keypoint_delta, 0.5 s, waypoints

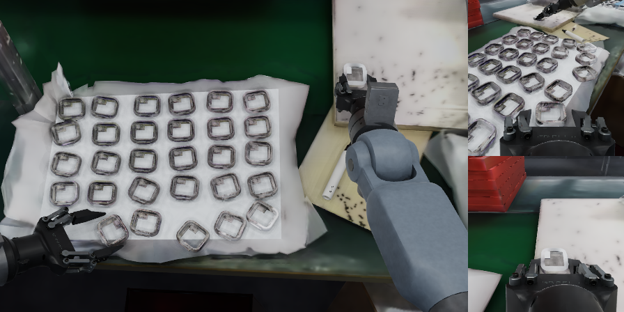R 229 945 627, 4 53 85, 100 1 -5, 43. L -205 936 320, 70 57 43, 52 0 -85, 65. Camera 989, 0 90 44, 100 0 0

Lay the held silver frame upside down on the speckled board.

R499508499491500501512499500 L502506504484500526514500476
